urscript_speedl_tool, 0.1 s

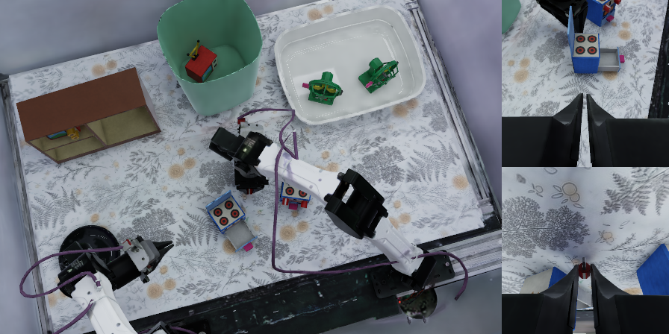R -5 1360 269, -3 100 4, 100 2 3, 14. L -185 1225 110, 79 29 55, 57 0 -82, 4. Camera 1387, 0 97 23, 100 0 0

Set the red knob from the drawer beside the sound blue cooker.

speedl(in_tool([0.004, 0.000, -0.001, 0.00, 0.00, 0.00]), a=5) # right
rq_move(255) # right
speedl(in_tool([0.000, 0.000, 0.000, 0.00, 0.00, 0.00]), a=5) # left
rq_move(246) # left
